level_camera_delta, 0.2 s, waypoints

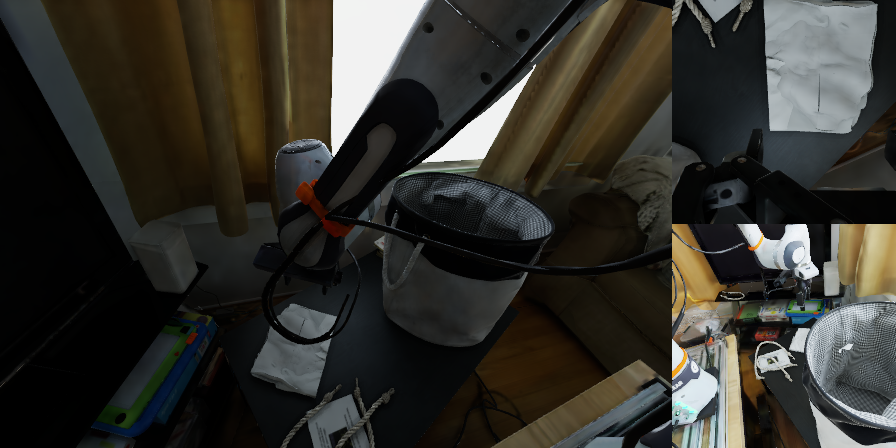R -42 491 402, 1 100 0, -96 1 27, 89. Camera 794, 3 60 80, 100 -6 0

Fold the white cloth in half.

R500495498500499501499
